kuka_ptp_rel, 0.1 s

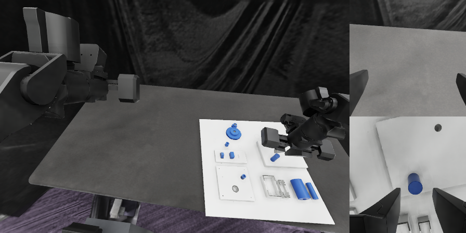R joints -10 97 71 -59 0 0, 314 -302 82, 9 -1 -100, -17 -99 -1, 31. L joints -2 69 74 -43 0 -1, 352 241 290, 79 -2 -62, -1 -100 2, 86. Camera 43 40 553, 64 7 -77, 10 -99 0

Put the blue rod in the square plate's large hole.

R: PTP_REL {A1 -0.05, A2 0.04, A3 -0.92, A4 1.14, A5 -0.09, A6 -0.07}
